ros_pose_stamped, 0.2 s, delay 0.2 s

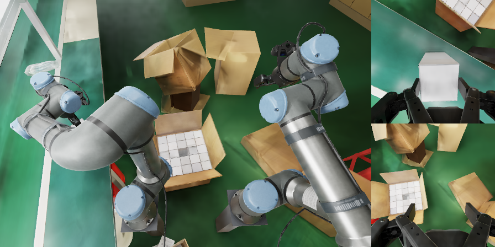R 375 -312 1162, 47 -1 -88, 0 -100 1, 88. L 385 558 913, 0 0 -100, -72 -70 0, 69. Camera -176 49 1725, 56 -3 -83, -5 -100 0
right_pose: {position: {x: 0.3752, y: -0.3118, z: 1.1616}, orientation: {x: 0.970, y: 0.002, z: 0.243, w: 0.005}}
right_gripper: {position: 0.0876}
left_pose: {position: {x: 0.3855, y: 0.5581, z: 0.9127}, orientation: {x: 0.921, y: -0.390, z: -0.001, w: 0.001}}
left_gripper: {position: 0.0687}

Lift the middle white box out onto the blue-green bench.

left_pose: {position: {x: 0.3857, y: 0.5587, z: 0.9091}, orientation: {x: 0.921, y: -0.390, z: -0.001, w: 0.001}}
left_gripper: {position: 0.0676}
